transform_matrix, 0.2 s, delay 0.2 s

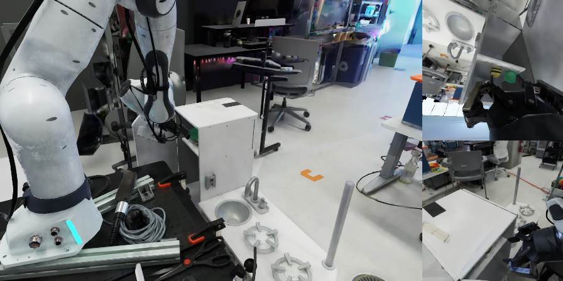R 431 389 313, 64 19 -75, -40 91 -11, 66. Camera 106 -598 836, 37 80 -47, 91 -42 0
matrix: -0.657 -0.403 0.637 0.431 -0.369 0.909 0.194 0.389 -0.657 -0.107 -0.746 0.313; gripper: 0.066

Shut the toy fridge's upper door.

matrix: -0.700 -0.475 0.533 0.405 -0.503 0.858 0.103 0.393 -0.507 -0.196 -0.839 0.417
